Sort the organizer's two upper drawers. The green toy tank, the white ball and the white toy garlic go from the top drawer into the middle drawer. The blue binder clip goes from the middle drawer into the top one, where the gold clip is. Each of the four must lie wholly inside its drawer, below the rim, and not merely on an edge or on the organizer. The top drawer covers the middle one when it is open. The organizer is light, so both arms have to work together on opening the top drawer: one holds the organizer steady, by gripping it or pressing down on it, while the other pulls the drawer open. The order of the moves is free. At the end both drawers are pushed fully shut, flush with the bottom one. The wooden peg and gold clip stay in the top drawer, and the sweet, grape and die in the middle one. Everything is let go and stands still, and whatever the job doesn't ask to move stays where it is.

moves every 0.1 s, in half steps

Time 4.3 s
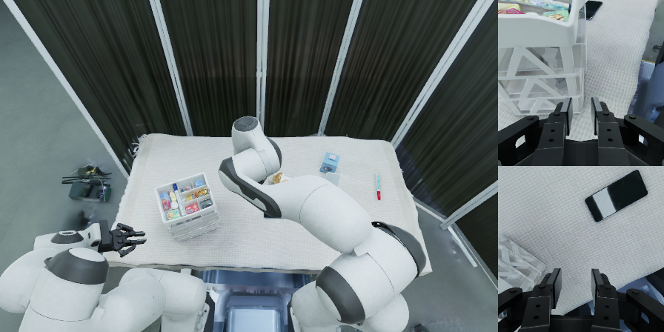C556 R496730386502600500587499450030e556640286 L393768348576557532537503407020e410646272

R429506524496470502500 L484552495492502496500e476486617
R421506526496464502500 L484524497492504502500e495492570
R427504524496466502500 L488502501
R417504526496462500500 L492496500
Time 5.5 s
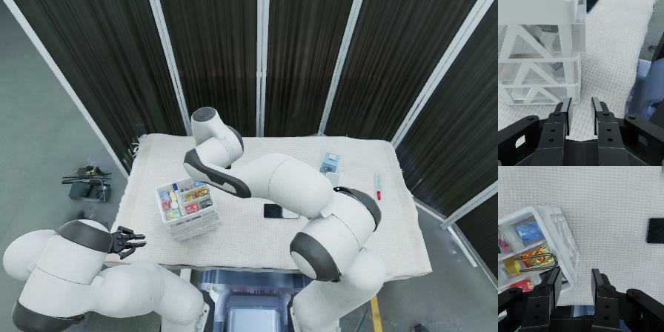C556 R463729395498600500600502500030e544644307 L391772348576557529536500407020e407645285

R427504526498462496500
R429504527498462494500
R431502525500464494500
R449504521498474496500
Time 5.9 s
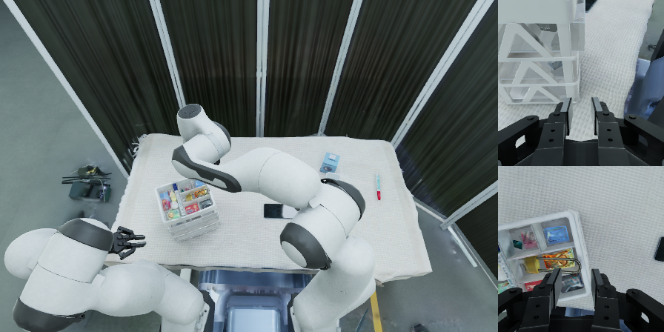C556 R453729397499600501599501517030e539647314 L391772347576558529536499407020e408645286

R455506518498476496500
R465504518498478496500
R467504518500480496500
R469504514500482496500
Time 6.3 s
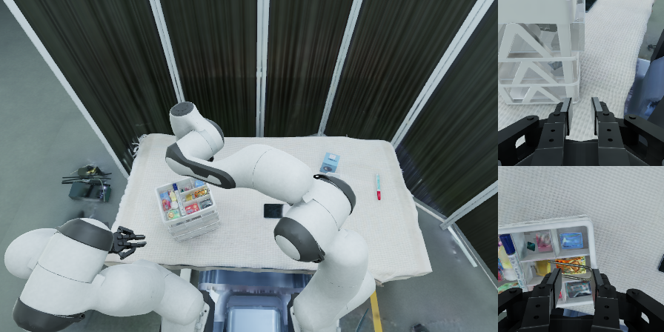C556 R447729399498600500597502526030e536649318 L391772347576558529536499407020e408645286

R473504511500484496500
R476506509500484494500
R479504511500486494500
R479506511500486496500
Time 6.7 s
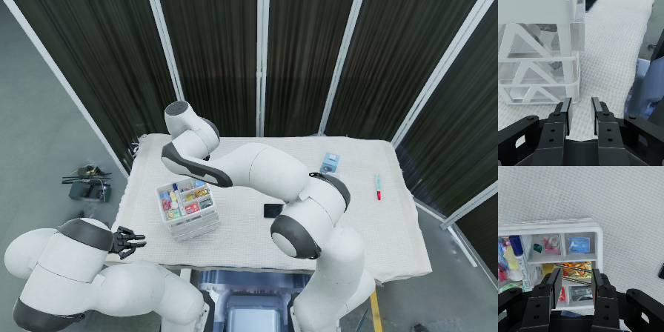C556 R444729400498600501595501531030e534650320 L391772347576558529536499407020e408645286

R478506509498486496500
R486506509498490496500
R492506506498492496500
R496506506500494496500
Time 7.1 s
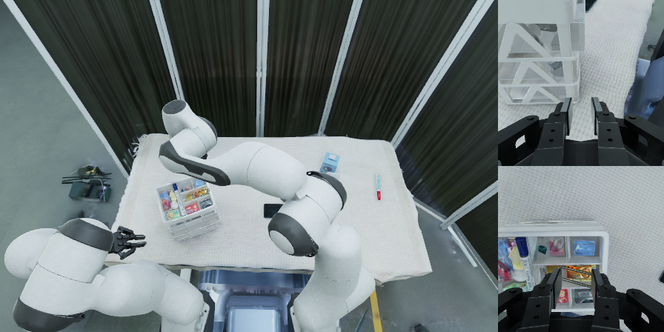C556 R442729401498600500594502534030e533652322 L391772347576558529536499407020e408645286

R498506504500494496500
R498506504500496494500
R498506504500496494500
R496506502
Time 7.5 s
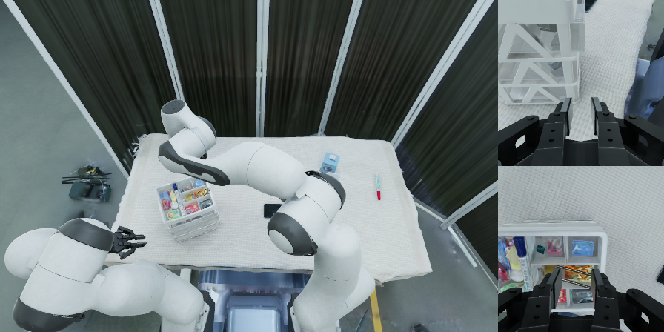C556 R442729401499600500594500535030e532652322 L391772347576558529535499406020e408645286

R496504502
hold
hold
hold
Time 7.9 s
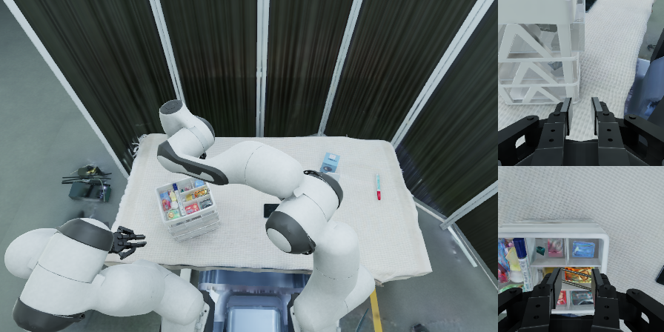C556 R441730401501600500593500536030e531653323 L391772347576558529535499406020e408645286

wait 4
R520522505 L522516509
R539546512 L545532516
R549558516 L557544519
R553572519502500502500 L573554522502498500500
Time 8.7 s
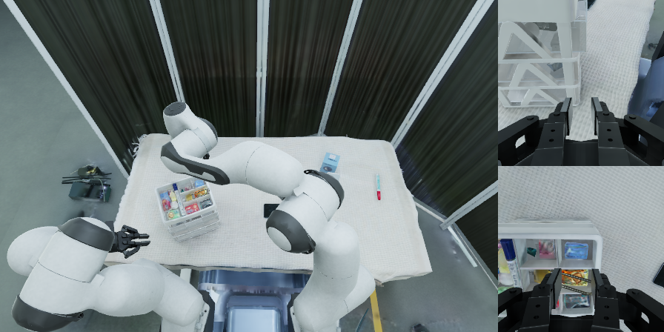C556 R444733402502600499593499536030e532653324 L394775349576558528535499406020e407645286

R551570518 L575554520
R545562512 L569548519
R532554504 L561538515
R522546501 L549528516
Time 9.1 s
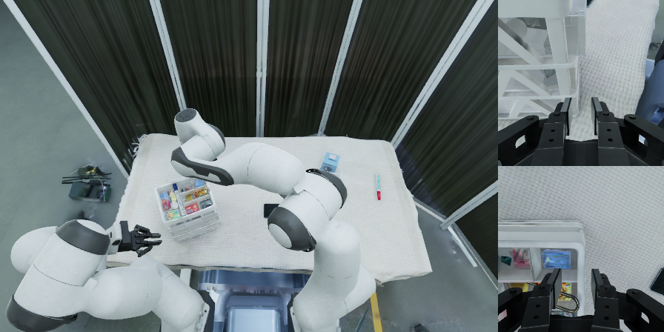C556 R450744405502600499593499537030e533653325 L404781352576559528535500406020e404646286

R514538499 L541522512
R512526499 L528516509
R510524502 L518512503
R508522504 L512510501
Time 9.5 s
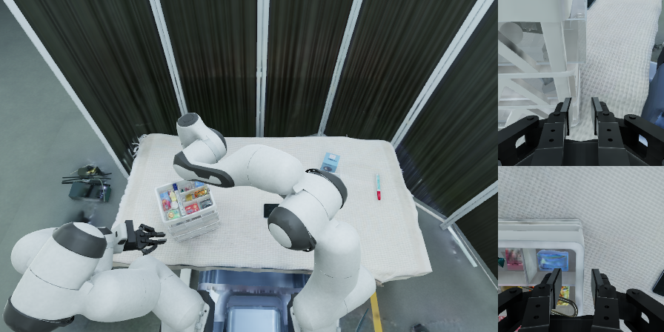C556 R451747404502600499593499537030e533653325 L407783354576558529535500406020e402647285

R508524506 L508510500
R508528506 L508510500
R508530506 L508510500
R506530506 L508508500
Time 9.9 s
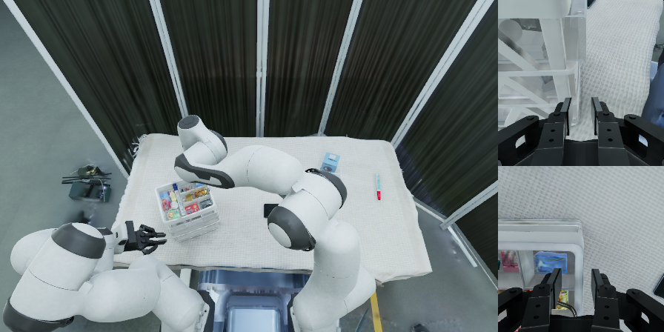C556 R451749404502600499593499537030e533653325 L407783354576558529536500407020e402647284

R506522506 L508504500
R506516506 L504502500
R506510506
R506508506
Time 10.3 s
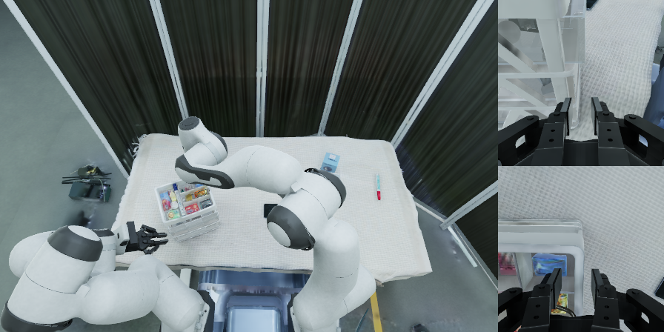C556 R451751405502600499593499537030e533653326 L409784354576557530537501407020e401648283

R506508506
R508508504
R508504500
R506500498
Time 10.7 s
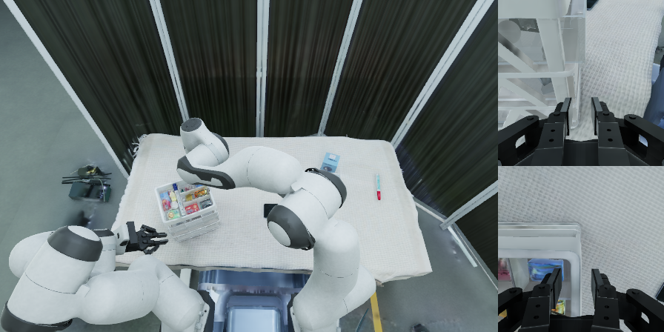C556 R451753406500600500593500537030e533653326 L409784354576557530537501407020e401648283

R504496496
R502492496
R502492496
R502494496
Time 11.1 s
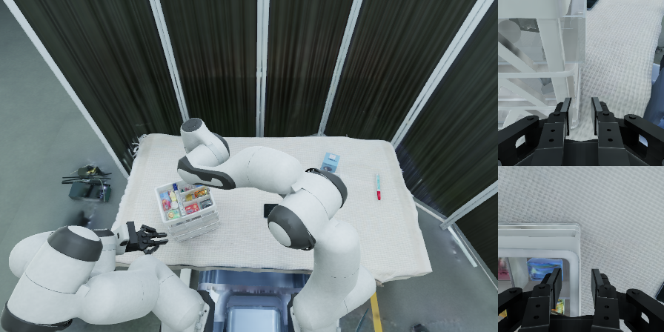C556 R452753405500600500593500537030e533653325 L409784354576557530537500407020e401648283

R502496496
R500500498
hold
hold
hold
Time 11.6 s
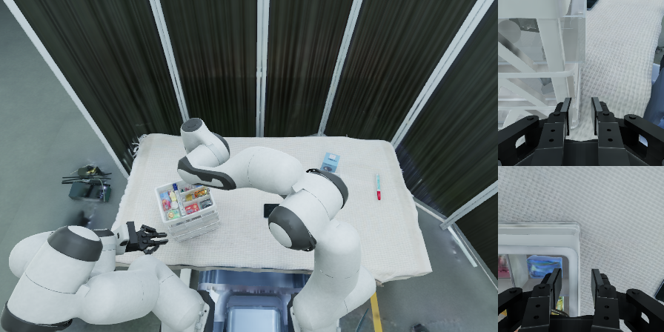C556 R452752405500600500593499537030e534653325 L409784354576557530537500407020e401648283

R496502498498500500470 L506500502
R494502498498500500470 L512500503
R492502498498500500471 L516500505
R494502498498500500486 L518500505
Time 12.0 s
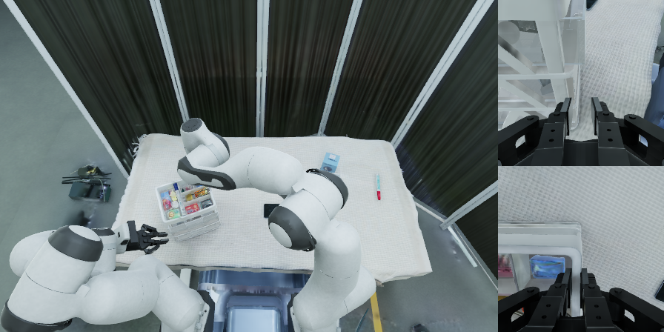C556 R452752405500600500593499537008e534653325 L409784354576557530536500407020e401648283

R494502498498500500492 L522502505
R494502498498500500492 L524502505
R494502498498500500492 L526502505
R494502498 L520502503
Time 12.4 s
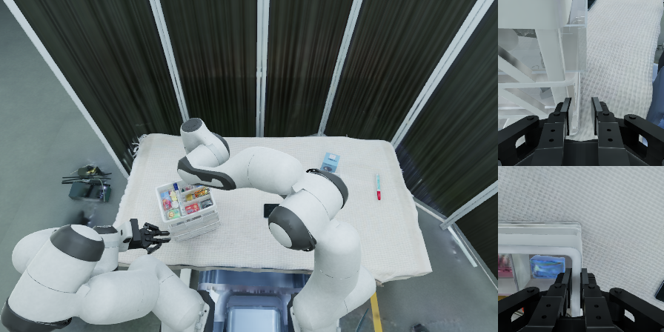C556 R452752405500600500593499537008e534653325 L411784356576558528535500406020e401647284

R494502498 L514502499
R494502498 L514502497
R494502498 L514502497
R494502498 L514502497
R494502498 L514502497
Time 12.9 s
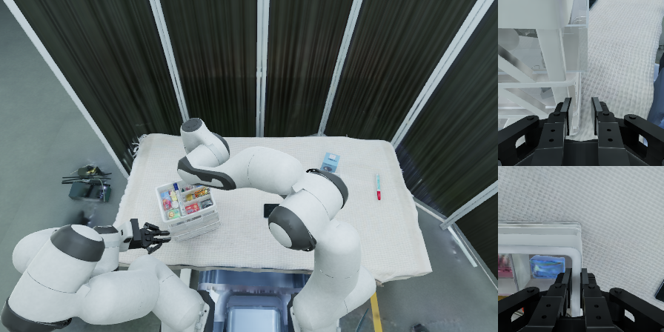C556 R452752405500600500593499537008e534653325 L411784356576558529536500407020e401647284

R494502498 L514502497
R494502498 L514502497
R494502498 L512502497
R494502498 L512502497
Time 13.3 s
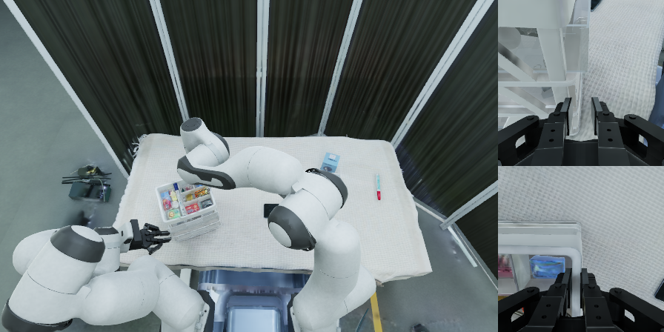C556 R452752405501600500593499537008e533653325 L412784356576558531538500408020e402647283

R494502498 L512502497
R494502498 L512502497
R494502498 L512502497
R494502498 L512502497
R494502498 L512502497
R494502498 L512502497
R494502498 L512502497
R494502498 L514502497
R494502498 L516502497
R494502498 L518502495
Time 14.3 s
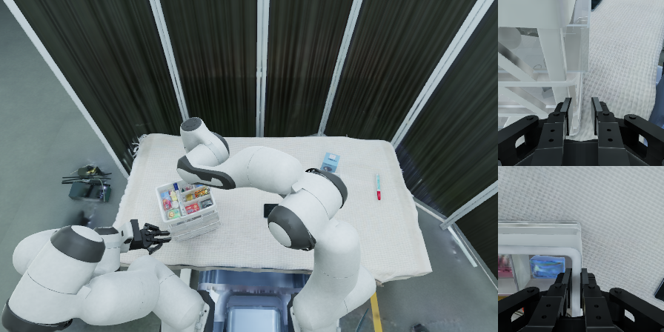C556 R452752405501600500593499537008e533653325 L412784356575558531538500408020e402647283

R494502498 L520502493500506500500
R494502498 L523502487500508500500
R494502498 L525502481500508498500
R494502498 L527502473500510498500
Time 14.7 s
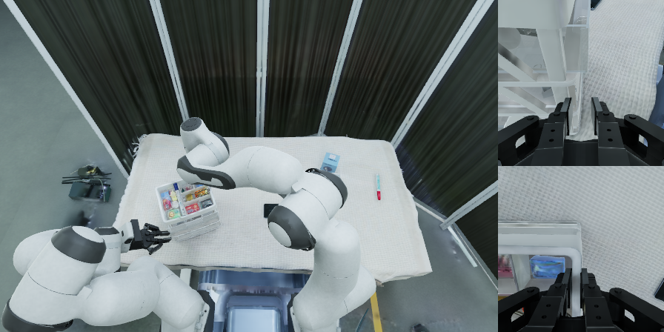C556 R452752405501600500593499537008e533653325 L412784356575559531538500408020e402647283

R494502498 L528502469500510498500e525488519
R494502498 L529502471500510498500e523490519
R494502498 L527502473500510498500
R494502498 L505502474500508498500
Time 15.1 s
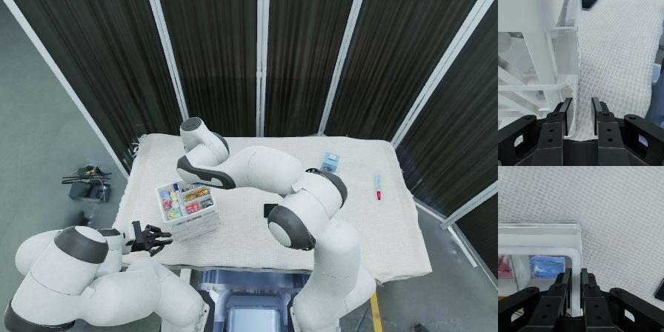C556 R452752405501600500593499537008e533653325 L414784354575559531537501407020e404646283

R494502498 L491500474500508498500
R494502498 L483500489500506498500
R494502498 L476500505500504498500
R494502498 L476500509
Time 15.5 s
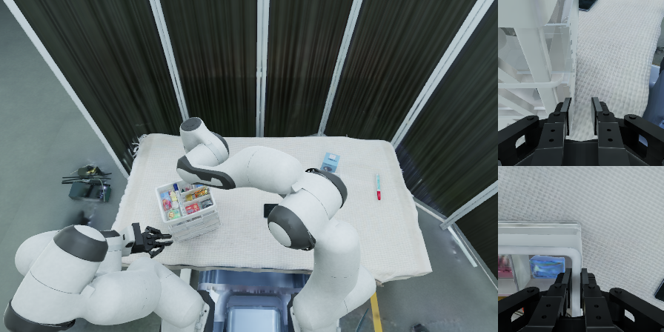C556 R451752405501600500593499537008e533653325 L414784353576558531538500407020e404646283

R496502498 L479496511
L487494511
L494494510
L500494510
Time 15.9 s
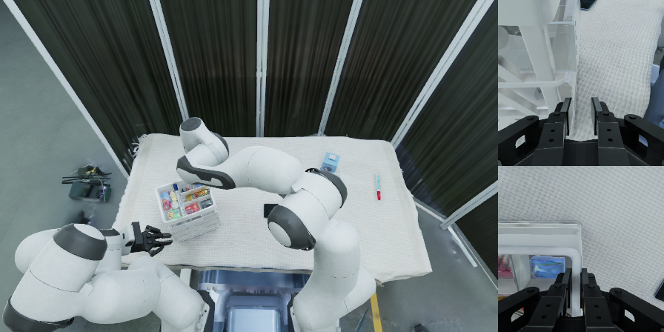C556 R451752405501600500593499537008e533653325 L413785354576558530537500407020e403647284

L507494514
L510494504
L514494491500506498500
L521494471500514498500e527488523
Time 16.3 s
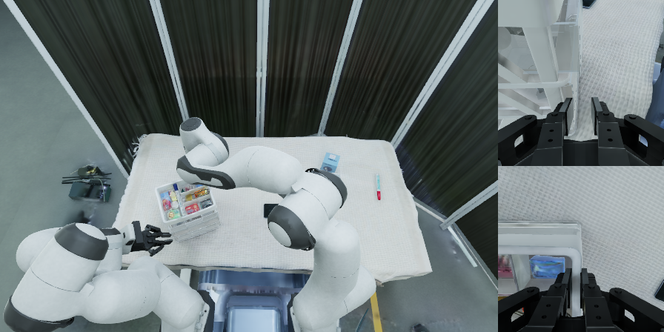C556 R451752405501600500593499537008e533653325 L413785354575559530537501407020e404646284

L526494455500520496500e531486525
L533494430500534496500
L540494412498546494500
L543494402498552494500
